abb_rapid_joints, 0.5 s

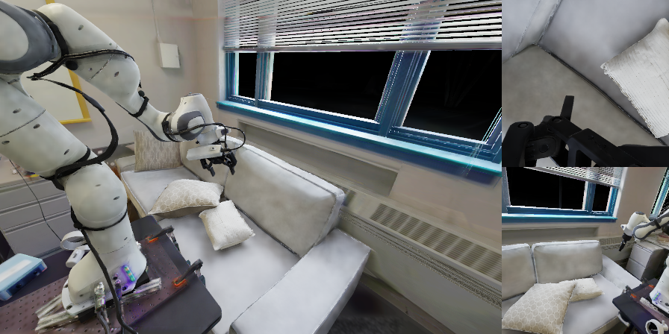R joints 3 -25 2 -159 -16 150 -17, 432 24 584, 28 -11 -95, -53 81 -25, 85. Camera -9 -603 998, 62 65 -44, 73 -68 4
MoveAbsJ [3.3,-25.3,1.8,-159.4,-16.0,150.1,-17.3], vmax, fine, tool0;
g_MoveTo 84.8;

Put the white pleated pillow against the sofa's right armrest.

MoveAbsJ [5.0,10.8,5.8,-139.2,-40.1,162.3,-31.7], vmax, fine, tool0;
